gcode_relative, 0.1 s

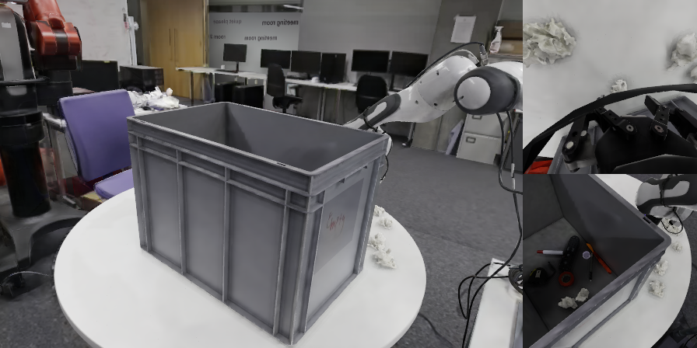R 642 -176 71, 7 27 -96, -88 47 7, 87. Camera 185 886 649, 56 -74 -37, -78 -62 5

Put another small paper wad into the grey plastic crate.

G91 G1 X1.2 Y2.0 Z-8.3 A0.0 B0.0 C0.0 S87.5
